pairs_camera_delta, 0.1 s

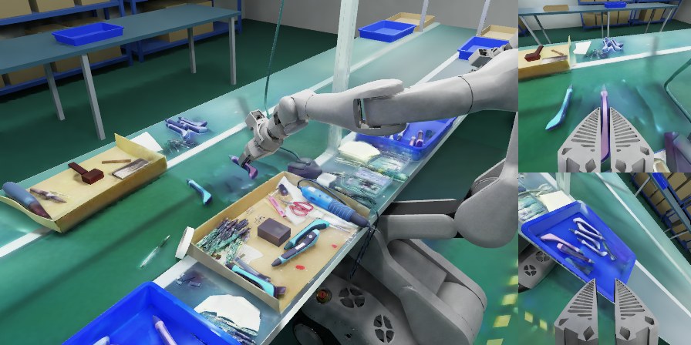R 788 -314 1626, -36 45 82, 6 -86 50, 41. L -50 -35 1388, -40 36 84, 80 -32 51, 18. Camera 792, 0 -85 -53

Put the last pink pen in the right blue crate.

R: rotation rx=+0.0 ry=-0.1 rz=+0.0 grip=+1 | L: position x=+1 y=-10 z=+0 rotation rx=+0.3 ry=+0.1 rz=+0.3 grip=-18
